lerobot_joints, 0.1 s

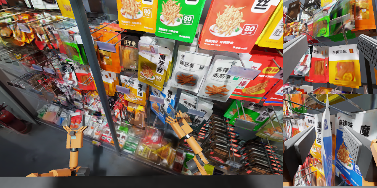R joints 102 -91 -92 -54 139 44 -143, 569 -164 114, 86 48 18, 49 -87 0, 44. L joints -101 -92 131 -12 -38 -106 10, 537 384 91, 81 1 59, 1 -100 0, 72. Torso joints 17. Base. Camera 53 -1 763, 70 -1 -71, -1 -100 0
{"right_j1.pos": 101.8, "right_j2.pos": -91.4, "right_j3.pos": -91.5, "right_j4.pos": -53.8, "right_j5.pos": 138.8, "right_j6.pos": 43.7, "right_j7.pos": -143.3, "right_grip.pos": 60, "left_j1.pos": -100.7, "left_j2.pos": -91.9, "left_j3.pos": 131.0, "left_j4.pos": -12.0, "left_j5.pos": -37.7, "left_j6.pos": -105.8, "left_j7.pos": 10.2, "left_grip.pos": 100, "t1.pos": 17.1, "forward.pos": 0.0, "left.pos": 0.0, "turn_left.pos": 0.0}

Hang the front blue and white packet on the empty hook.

{"right_j1.pos": 102.8, "right_j2.pos": -91.9, "right_j3.pos": -91.5, "right_j4.pos": -52.7, "right_j5.pos": 138.8, "right_j6.pos": 43.6, "right_j7.pos": -143.7, "right_grip.pos": 61, "left_j1.pos": -100.7, "left_j2.pos": -91.9, "left_j3.pos": 131.0, "left_j4.pos": -12.0, "left_j5.pos": -37.7, "left_j6.pos": -105.8, "left_j7.pos": 10.2, "left_grip.pos": 100, "t1.pos": 17.1, "forward.pos": 0.0, "left.pos": 0.0, "turn_left.pos": 0.0}
